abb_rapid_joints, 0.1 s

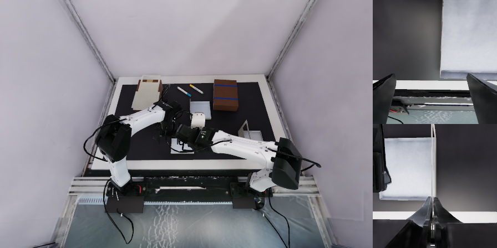R joints 63 89 68 -46 35 57, 217 -33 139, 66 3 -75, 0 -100 -4, 1. L joints -36 110 79 -61 -2 -34, 246 109 57, -1 4 -100, -3 -100 -4, 91. Camera -101 -15 855, 49 3 -87, 1 -100 -3
T_ROB_R: MoveAbsJ [63.1,89.0,67.8,-46.3,35.5,57.2], vmax, fine, tool0;
T_ROB_R: g_MoveTo 1.3;
T_ROB_L: MoveAbsJ [-36.5,109.9,78.7,-61.3,-2.1,-34.3], vmax, fine, tool0;
T_ROB_L: g_MoveTo 91.0;

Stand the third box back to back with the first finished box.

T_ROB_R: MoveAbsJ [63.3,89.1,68.3,-47.9,36.1,57.2], vmax, fine, tool0;
T_ROB_R: g_MoveTo 0.0;
T_ROB_L: MoveAbsJ [-33.9,98.6,74.5,-56.4,-13.4,-21.4], vmax, fine, tool0;
T_ROB_L: g_MoveTo 86.5;
